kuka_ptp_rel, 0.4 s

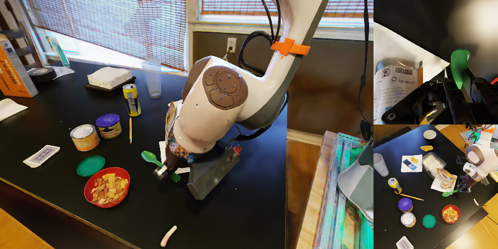R joints -8 24 35 -137 -92 153 117, 462 253 64, 45 -7 -89, 12 99 -1, 18. Camera 213 501 479, 48 -65 -59, -82 -58 -3

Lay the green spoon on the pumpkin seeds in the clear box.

PTP_REL {A1 -0.66, A2 0.28, A3 0.47, A4 -0.03, A5 -0.80, A6 0.11, A7 0.80}
GRIP(0.0)
